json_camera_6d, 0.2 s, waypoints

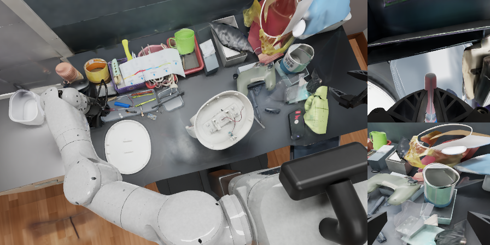R 542 -136 818, -52 -52 68, 78 -61 13, 89. L -316 -53 997, 25 6 97, -8 -99 8, 13. Camera 1009, 0 -18 -98
{"right": {"position": [0.542, -0.136, 0.818], "rotation": [-0.347, -0.604, -0.717, 0.783, -0.608, 0.133], "gripper": 0.089}, "left": {"position": [-0.316, -0.053, 0.997], "rotation": [-0.963, 0.102, 0.248, -0.084, -0.993, 0.082], "gripper": 0.013}}

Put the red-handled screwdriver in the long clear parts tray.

{"right": {"position": [0.542, -0.136, 0.818], "rotation": [-0.347, -0.604, -0.717, 0.783, -0.608, 0.133], "gripper": 0.089}, "left": {"position": [-0.315, -0.052, 1.001], "rotation": [-0.961, 0.110, 0.255, -0.092, -0.993, 0.080], "gripper": 0.000}}
